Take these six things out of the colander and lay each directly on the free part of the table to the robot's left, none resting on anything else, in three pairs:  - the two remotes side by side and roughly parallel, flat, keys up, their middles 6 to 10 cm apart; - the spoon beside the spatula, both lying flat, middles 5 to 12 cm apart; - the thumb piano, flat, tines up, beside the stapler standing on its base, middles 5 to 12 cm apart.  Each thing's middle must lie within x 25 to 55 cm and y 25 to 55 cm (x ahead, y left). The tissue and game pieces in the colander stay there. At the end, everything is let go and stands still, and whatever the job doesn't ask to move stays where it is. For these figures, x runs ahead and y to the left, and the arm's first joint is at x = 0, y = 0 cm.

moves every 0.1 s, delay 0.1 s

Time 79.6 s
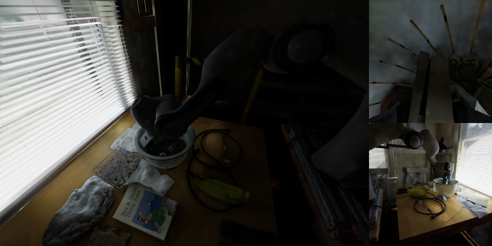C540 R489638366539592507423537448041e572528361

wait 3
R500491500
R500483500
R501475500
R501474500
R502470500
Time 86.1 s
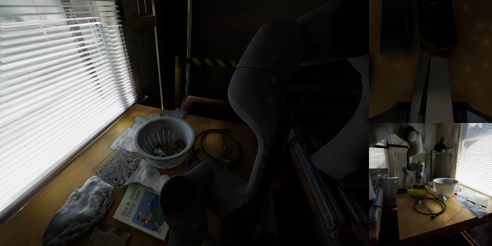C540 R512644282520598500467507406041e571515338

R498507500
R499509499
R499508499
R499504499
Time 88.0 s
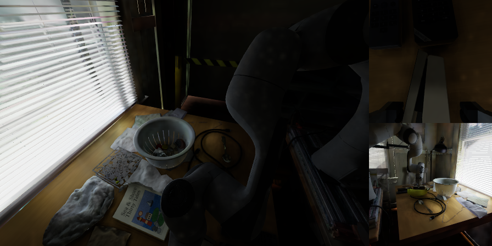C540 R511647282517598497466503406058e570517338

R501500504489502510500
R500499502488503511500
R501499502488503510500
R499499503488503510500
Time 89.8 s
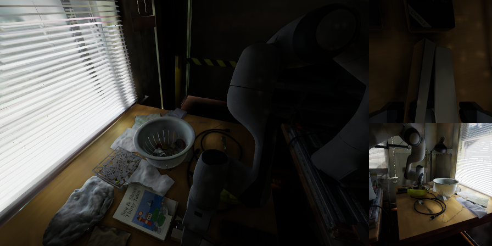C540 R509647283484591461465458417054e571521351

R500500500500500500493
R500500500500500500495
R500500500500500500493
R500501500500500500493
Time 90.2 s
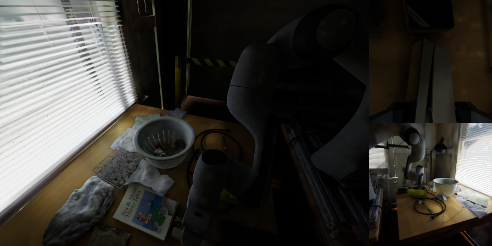C540 R509647283484591461465458417047e571521351

R500501500500500500495
R500501500500500500495
R500501500500500500506
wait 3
R501496503506500499500
R502491506511500497500
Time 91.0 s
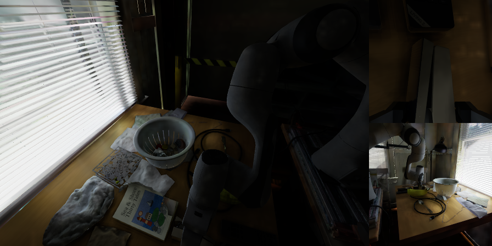C540 R509647283484591461465458416047e571520350

R503489509518500495500
R501488506518500495500
R501492507519500496500
R501495507519500496500
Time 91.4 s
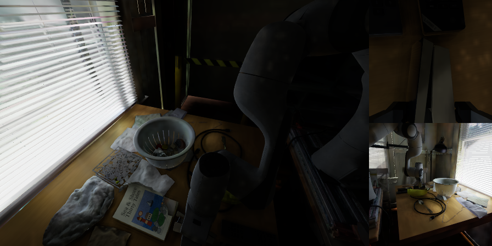C540 R510644287491598484463482409047e573510340

R500496507519500496500
R500496506519500495500
R500495507520501496500
R500495508520500496500
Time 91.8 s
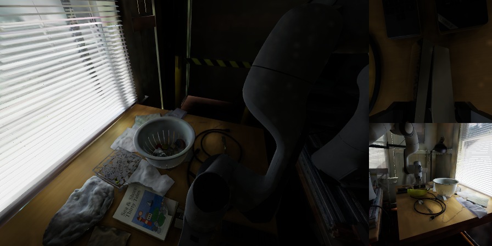C540 R512643291500599516463515408047e575507327

R500495507519500496500
R500496507519500496500
R499497507519500496500
R500498506519500496500
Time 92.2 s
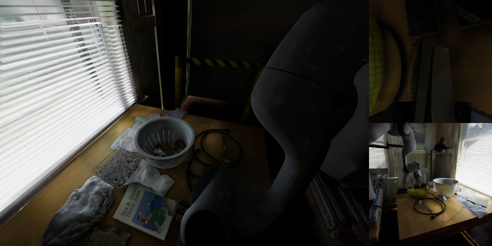C540 R513642295505592540465539415047e576508319

R499499504517500496500
R498501505514500497500
R498504503508500498500
R498504501503500500500
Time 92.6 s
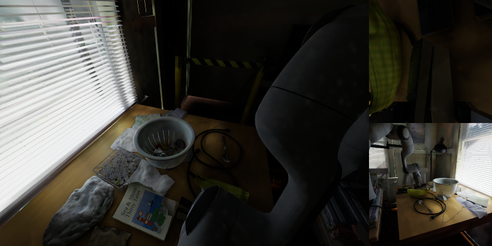C540 R513643297510580559468559426047e576513311

R498504500
R498502500
R498501499
R498498499
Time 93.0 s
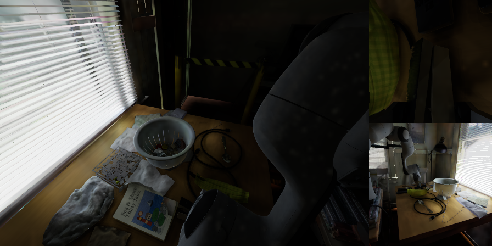C540 R513645297510579560468560427047e575515310

R498497499
R499498499
R499498499
R499498499
R500498499
hold
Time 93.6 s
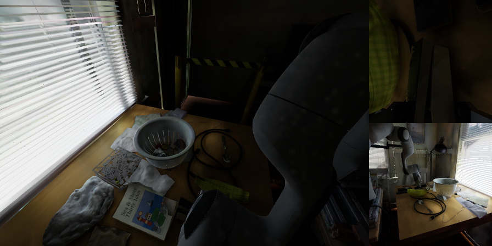C540 R513645297510579560468560426047e575515310

hold
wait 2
R500499499501500499524
R499498497501500499524
R498497495500500500515
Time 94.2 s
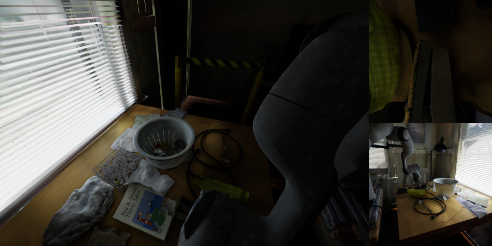C540 R513644297510579561468561427072e575515310

R498498495
R500491496
R499483495
R500470496496500500500
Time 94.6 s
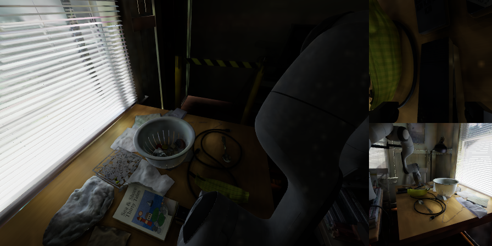C540 R512641295510579561468560427068e576513310

R501464498492500501500
R503463503486500503500
R503466504482500504500
R504484503488500502500
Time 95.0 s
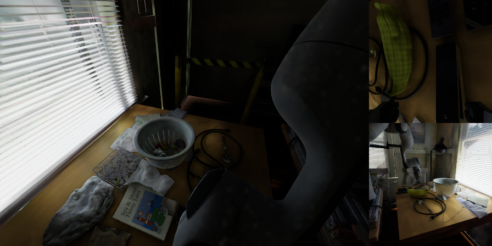C540 R511626294506587549466548419068e580501315

R503497502496500500500
R501507496
R499504496
R498500501
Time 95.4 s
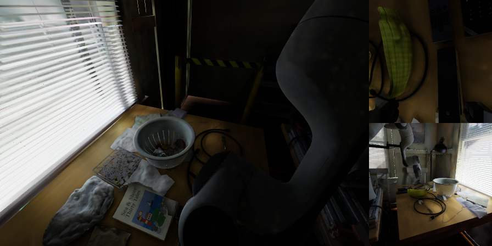C540 R512624294505590543465542416068e583496320

hold
hold
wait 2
R506496510497505500495
R512491521495509500495
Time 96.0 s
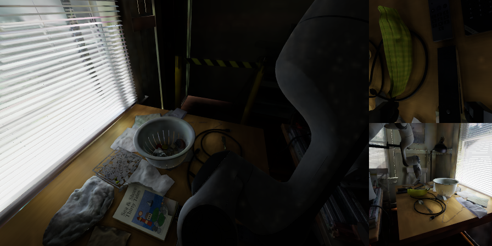C540 R512624295506590543464542417067e583495321

R517486532493510500493
R518485531492510500493
R517488525492510500493
R515490526492510500493
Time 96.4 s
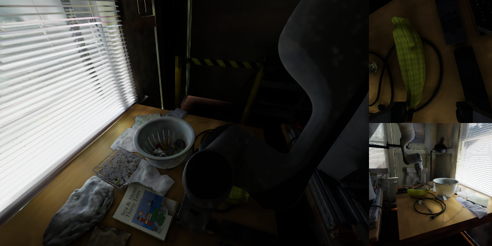C540 R518619307512594532451534419049e588487328

R515492528492510500493
R514493528493509500495
R513494528493509500500
R513495528492510500494
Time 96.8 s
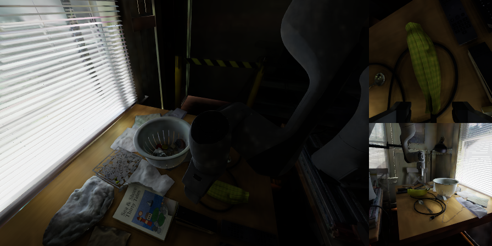C540 R524616319516597521440526424042e593482336

R512496529492510500495
R512498531493510500500
R511499529493510500505
R511499528493509500500
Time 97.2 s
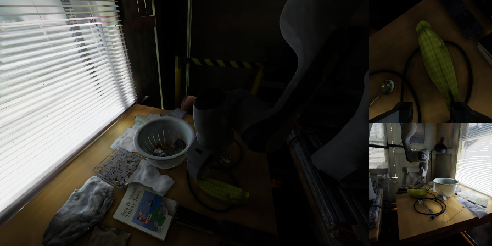C540 R529615331519598508429519433037e597478343

R510499531492510500500
R511498530492510500500
R510499529493509500500
R511499530493510500500
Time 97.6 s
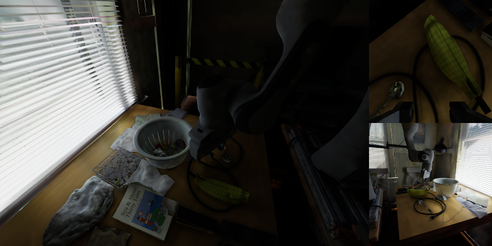C540 R533615346519598493418512444037e601477351

R510499529492511500500
R510499530492510501500
R511500530493509501500
R511501529493510500500
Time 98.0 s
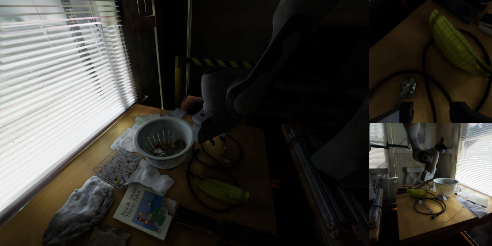C540 R538615359517597480410506456037e605477359

R510501527493510500500
R511505527492510500500
R511509527492510500500
R510509525493509500500
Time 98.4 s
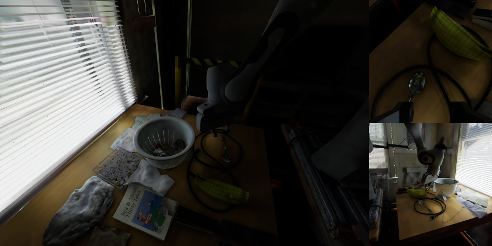C540 R543617371513594468404503470037e607478366

R511511525493509500500
R512513523492511500500
R512514522493510500500
R513516523493509501500
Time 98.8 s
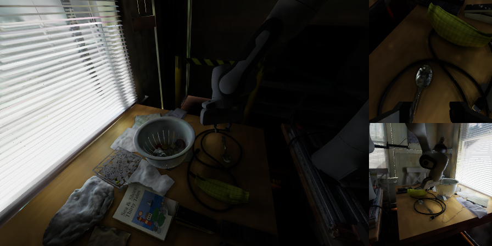C540 R547622380508590458401501483037e609481373

R512516519493509500500
R512518519493509500500
R507511513496505500500
R504508509497504501500
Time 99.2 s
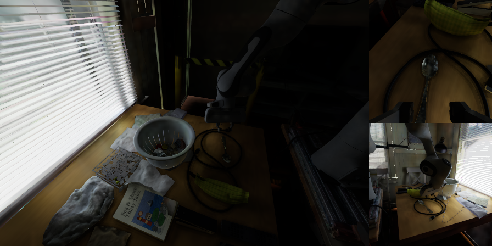C540 R553629388502586449400500496037e610486382

R504507506497505500500
R507510509496505500500
R507509510497503500500
R503505506498503500500
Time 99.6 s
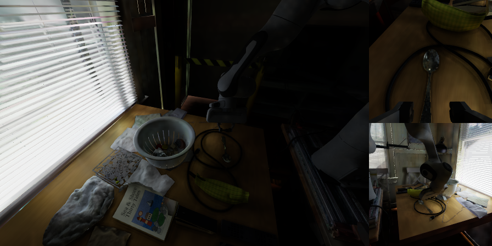C540 R556632392498584446400500503037e611489386

R501503504498502500500
R502505504498502500500
R503506506498502500500
R504505505498503500500
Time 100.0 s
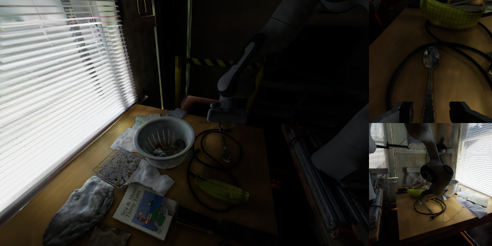C540 R557634394497583444400500506037e612491389

R502503504
R501501503
hold
hold
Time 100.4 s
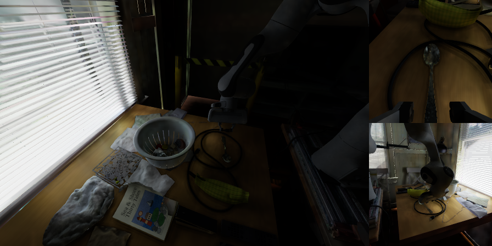C540 R558635395495582443400500509037e612493391

hold
R500514499
R499525498500501500500
R499527498
R499520499
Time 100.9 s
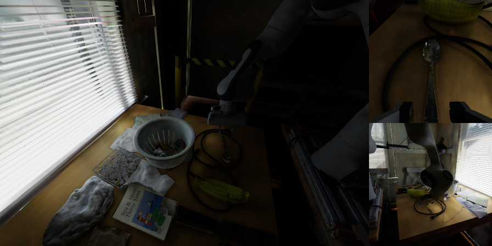C540 R558641394495582442400500509037e611497393

R499512501
R500513500
R500513500
R500509501
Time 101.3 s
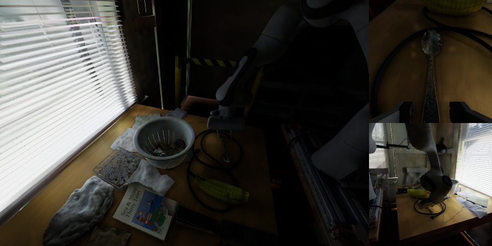C540 R558648394495582442400500509037e609502395

R499505501
R500505500
R500507500
R500508501
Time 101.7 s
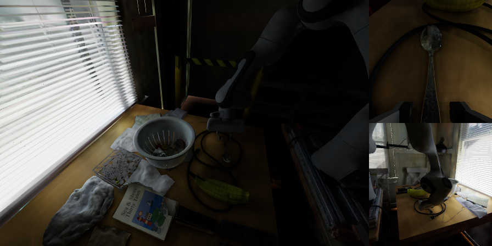C540 R557650394495582442400500509037e608504396

R500508501
R500505501
hold
hold
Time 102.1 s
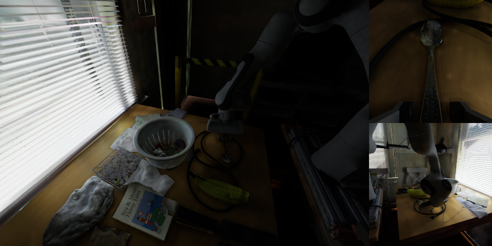C540 R558652394495582442400500509037e608506397

hold
R500500500500501500464
R500500500500501500464
R500500500500501500479
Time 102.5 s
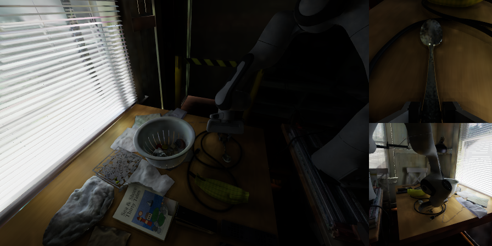C540 R557652394495582443400500510022e608506397

R500500500500500500479
R500500500500500500479
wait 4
R500484500501497500490
R500468500501494500490
R495449500501490500490
R491444501501488500490
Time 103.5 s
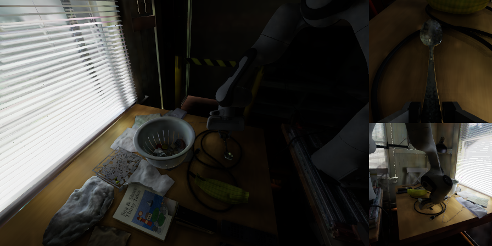C540 R557641394498582443400499501022e609499393

R478450503502488500490
R469457505502488499490
R465470506501490499490
R468480506500492499490
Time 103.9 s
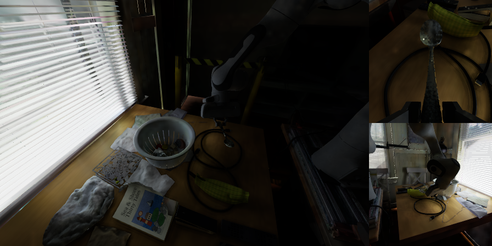C540 R545622396508584447401499484022e609490385

R472486507500493500490
R481491504500495499490
R478488504501495499490
R475486505501494499490
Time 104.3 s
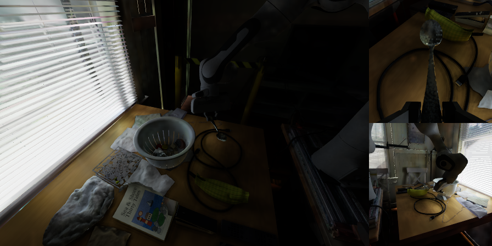C540 R535618398512585448403499476022e605491384

R468483506501493500490
R478488504500495499490
R480490504500495499490
R476487506500494499490
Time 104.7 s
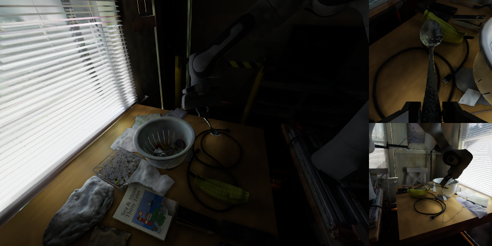C540 R525612399516585450405499468022e601494383

R466482506501493500490
R478487504501495499490
R481490502501494500490
R476488502501491501490
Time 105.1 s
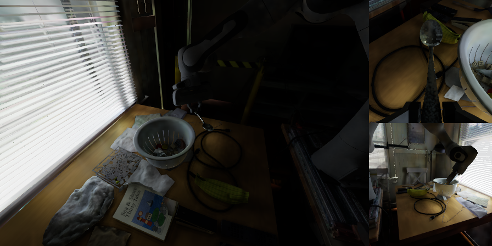C540 R515607401519586453408499461022e597498382

R466483500501489501490
R477488499501493499490
R481492497501491501490
R478490495501487503490
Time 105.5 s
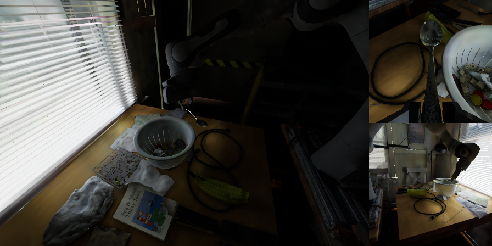C540 R505602400524587457414498449022e592503381

R476488492502489502490
R476489488502488503490
R478492488502484505490
R476491484502482505490
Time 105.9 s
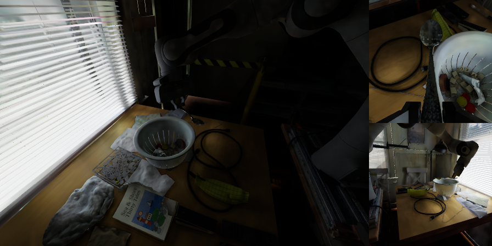C540 R495598396526589464426494433022e587507378

R476491480503482504490
R479493480502483505490
R481493482502483506490
R481493481502483506490
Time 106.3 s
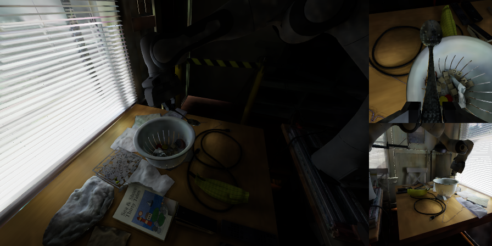C540 R486595388527593474447491416022e582510373

R480494480502482506490
R480495479502482506490
R480495481503483506490
R481494481503483506490
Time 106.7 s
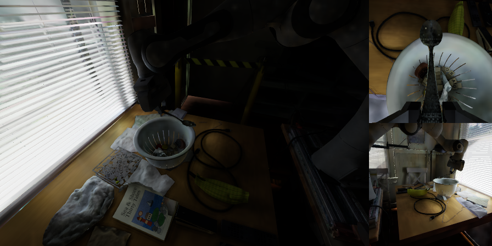C540 R478593379524596483472490404022e579511368

R480493480502483506490
R480494480502483506490
R480494481502483506490
R480494480502483506490
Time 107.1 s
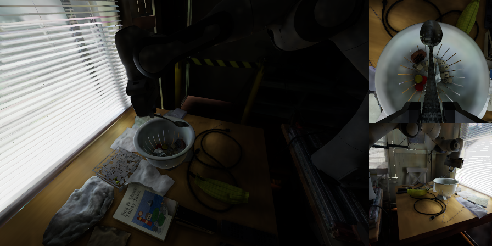C540 R469590370518598491499492400022e577512362

R480494480502482506490
R481496481502483507490
R483498481502483507490
R488504483501483508490
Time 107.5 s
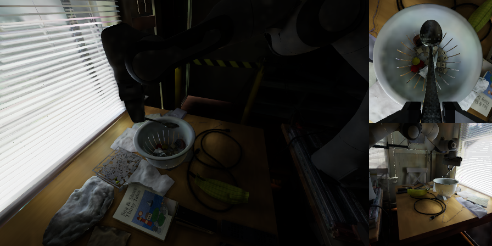C540 R461588361509600498526495403022e575514358

R493509485500484509490
R502520490497486511490
R509524495496488511490e515488529
R509518499497493508490e513495527
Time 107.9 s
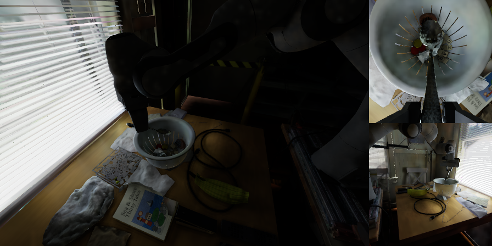C540 R458594355496600497547499412022e576512360

R508513500497496506490
R506510499497497504490
R507513497498496504490
R506510501498497504490
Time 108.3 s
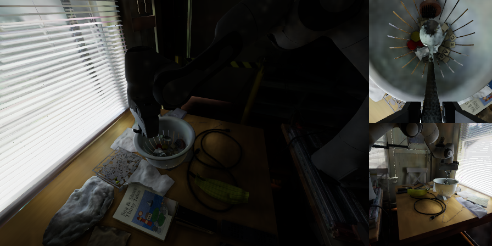C540 R462601354488599491553499415022e580511368

R504506501499498503490e506506518
R504505500499498502490e506509519
R504506501499499502490
R504507501499499502490
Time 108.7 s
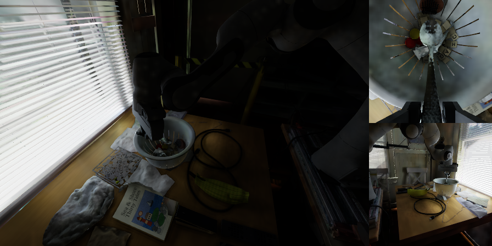C540 R463604354484598489556500417022e582513374

R503505498499498502490
R502503499e504507512
R501501502e504507511
R501500503
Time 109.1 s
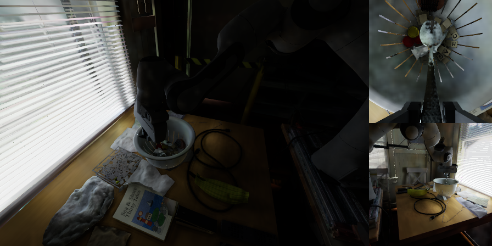C540 R464606354482598487558500418022e583514376

hold
R500499498
hold
hold
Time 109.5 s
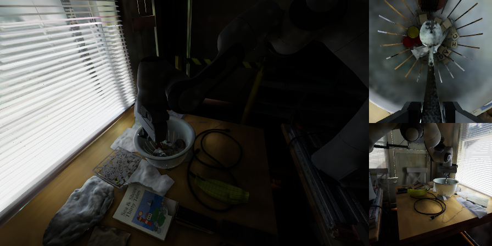C540 R464606354482598487558500418022e583515378

hold
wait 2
R505504502497500505490
R510509504494500509490
R516514507492500511490
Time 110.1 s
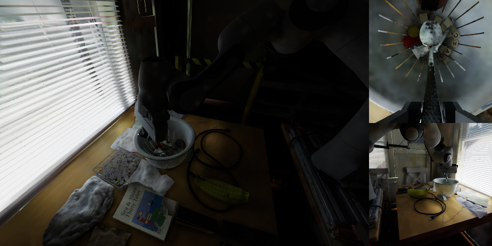C540 R465607355479597485557500418022e585515380

R516515507493500510490e520514532
R509512502496500506490e512517523
R506512501
R505507503
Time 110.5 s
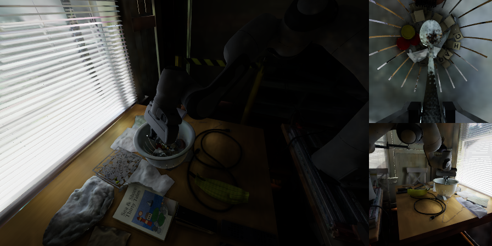C540 R471613357469592478557500418022e591519389

R506502503501500499490
R508504506502500498490
R508505506502500497490e505505507
R504506503503500495490e501508504
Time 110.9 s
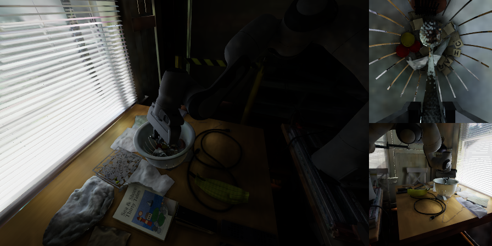C540 R474615359472594480557500418022e591519390

R503508503504500494490
R499508502506500493490
R498508499507500492490
R497505499507500492490
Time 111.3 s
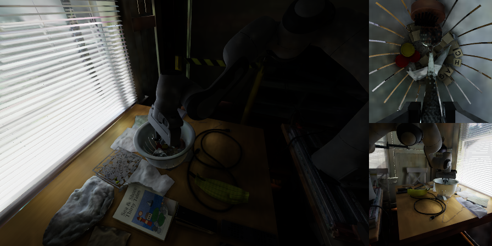C540 R475618360480597486557499418022e590521389

R496502500505501493490e490506491
R496502500507501490490e488508488
R495503499509500487490
R493501496508500488490
